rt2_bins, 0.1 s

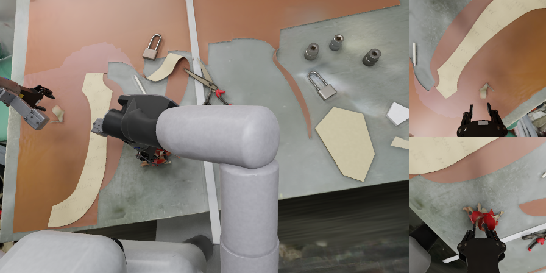R 334 55 55, 0 0 -100, 94 -34 0, 25. L 494 443 79, 19 1 -98, -75 65 -14, 43. Camera 148 -206 852, 28 14 -95, 4 -99 -13

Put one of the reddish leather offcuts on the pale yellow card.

0 128 128 128 128 128 128 169 128 127 129 128 128 128 100
